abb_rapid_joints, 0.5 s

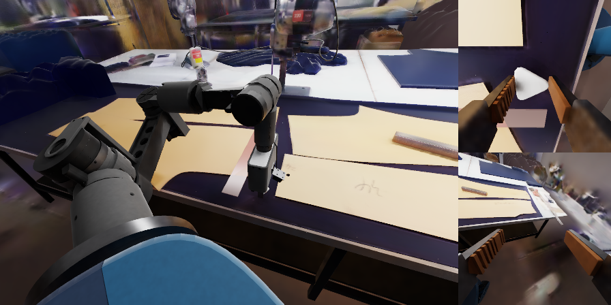R joints 82 1 -110 94 101 3, 336 -488 394, 90 0 -44, 14 -95 29, 68. L joints -23 42 -111 -106 98 -8, 345 311 39, 0 0 -100, -83 -55 0, 35. Base. Head 54 42. Camera 80 44 486, 41 66 -63, 81 -58 -8
T_ROB_R: MoveAbsJ [81.7,0.9,-110.3,94.2,101.3,2.8], vmax, fine, tool0;
T_ROB_R: g_MoveTo 68.0;
T_ROB_L: MoveAbsJ [-23.2,42.5,-110.8,-105.9,97.7,-7.9], vmax, fine, tool0;
T_ROB_L: g_MoveTo 34.7;
Set_base [0.0,0.0,0.0];
Set_head [53.9,41.9];

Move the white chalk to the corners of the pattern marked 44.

T_ROB_L: MoveAbsJ [-20.7,42.8,-111.2,-103.5,97.0,-8.8], vmax, fine, tool0;
T_ROB_L: g_MoveTo 32.0;
Set_base [-0.1,0.0,0.0];
